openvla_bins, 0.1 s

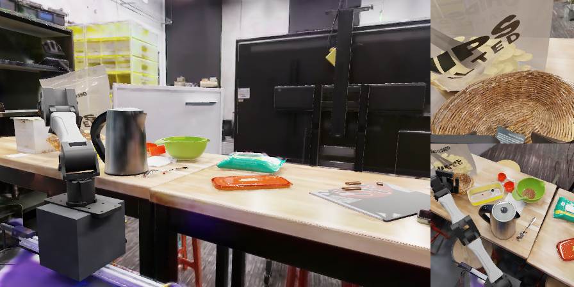R -650 -23 1314, 8 29 95, 97 19 -14, 74. Camera 252, 2 -99 -14

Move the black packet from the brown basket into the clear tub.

128 130 128 127 128 127 253
